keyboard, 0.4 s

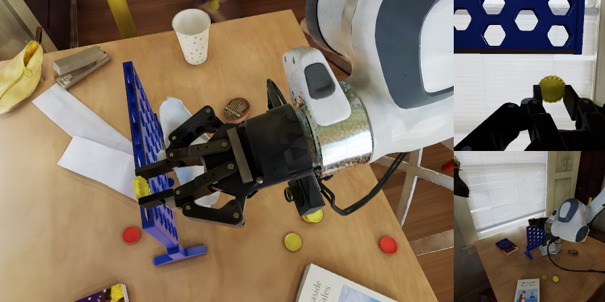R -83 297 104, -95 19 -24, 24 1 -97, 30. Camera 587, -1 90 44, 100 1 0

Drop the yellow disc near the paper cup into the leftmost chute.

> x30
